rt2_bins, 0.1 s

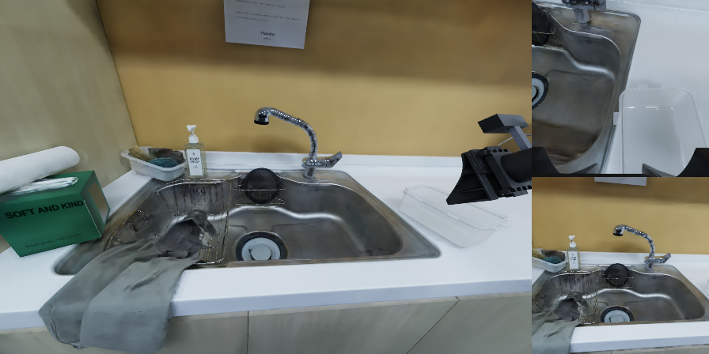R 490 -130 116, 72 14 -68, 18 -98 -1, 49. Camera 222 369 311, 89 -13 -43, -13 -99 5

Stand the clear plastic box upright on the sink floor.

0 128 128 128 128 128 128 86
